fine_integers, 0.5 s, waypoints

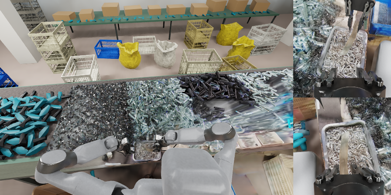R 404 51 81, 2 43 -90, 100 -5 -1, 26. L 382 206 134, 21 -47 -86, -94 -33 -6, 44. Camera -48 77 1264, 67 3 -74, 4 -100 -1
40418,5100,8095,-20239,-19262,-4532,2580,38201,20601,13386,22661,-16412,6753,4413

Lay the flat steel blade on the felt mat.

40325,8670,8120,-18645,-20635,-4185,0,38713,18602,11290,21589,-18000,5317,4433
